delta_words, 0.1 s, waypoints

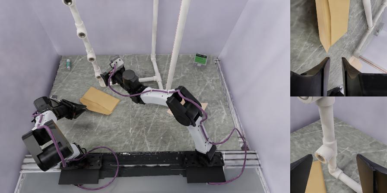R -185 727 601, -72 -4 69, 69 -2 72, 72. L -319 845 438, 39 61 69, 28 -79 55, 20. Camera 944, 2 85 52, 100 -2 0

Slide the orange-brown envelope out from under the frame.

R left 2 near 8 tipaway 0 open 1 L down 1 tipaway 0 open 1
